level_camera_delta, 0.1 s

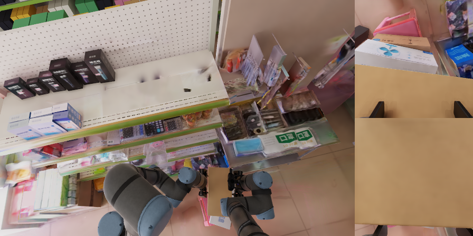R 206 1222 160, -28 96 4, 9 -2 100, 88. L 65 1223 170, 35 94 -1, 8 -2 100, 88. Camera 868, -8 89 44, 100 9 0

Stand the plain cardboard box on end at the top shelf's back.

R485476509504497500500 L493476506505499498500
